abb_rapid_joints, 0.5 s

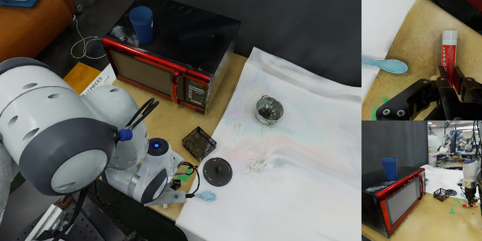R joints -1 45 -9 -139 -19 177 -35, 379 -94 20, -14 -13 -98, -70 72 1, 16. Camera 288 -253 966, 36 30 -89, 64 -77 0
MoveAbsJ [-1.3,45.5,-9.4,-138.8,-19.2,176.9,-34.5], vmax, fine, tool0;
g_MoveTo 16.0;

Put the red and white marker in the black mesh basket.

MoveAbsJ [-14.7,26.8,2.3,-143.3,-15.0,167.8,-42.6], vmax, fine, tool0;
g_MoveTo 0.0;
